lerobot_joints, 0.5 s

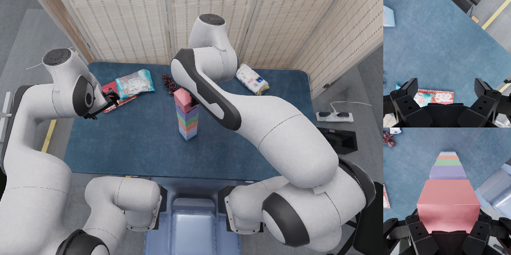R joints 18 -17 11 -123 19 102 31, 361 38 405, -17 21 -96, -78 -62 0, 66. L joints -3 -44 18 -147 13 104 105, 311 360 365, 1 0 -100, -61 79 0, 85. Camera -39 12 1123, 36 0 -93, 3 -100 0
{"right_j1.pos": 18.2, "right_j2.pos": -17.4, "right_j3.pos": 10.8, "right_j4.pos": -122.6, "right_j5.pos": 19.3, "right_j6.pos": 102.1, "right_j7.pos": 30.6, "right_grip.pos": 77, "left_j1.pos": -2.7, "left_j2.pos": -44.5, "left_j3.pos": 17.6, "left_j4.pos": -147.4, "left_j5.pos": 12.7, "left_j6.pos": 104.3, "left_j7.pos": 104.7, "left_grip.pos": 100}

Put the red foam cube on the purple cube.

{"right_j1.pos": 17.8, "right_j2.pos": -17.3, "right_j3.pos": 11.3, "right_j4.pos": -124.4, "right_j5.pos": 19.1, "right_j6.pos": 104.2, "right_j7.pos": 30.8, "right_grip.pos": 30, "left_j1.pos": -2.7, "left_j2.pos": -44.5, "left_j3.pos": 17.6, "left_j4.pos": -147.4, "left_j5.pos": 12.7, "left_j6.pos": 104.3, "left_j7.pos": 104.7, "left_grip.pos": 100}
